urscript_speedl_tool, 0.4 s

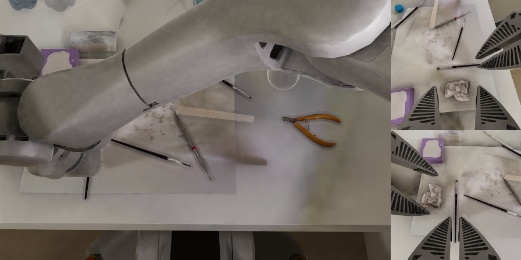R -187 754 421, -1 93 36, 100 1 1, 17. L -254 751 492, 37 93 -3, -9 0 -100, 90. Camera 792, 0 84 55, 100 0 0

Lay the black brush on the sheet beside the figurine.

speedl(in_tool([0.009, 0.008, -0.127, 0.10, 0.00, -0.26]), a=5) # right
rq_move(217) # right
speedl(in_tool([0.010, 0.027, -0.134, 0.00, 0.00, 0.00]), a=5) # left
rq_move(61) # left
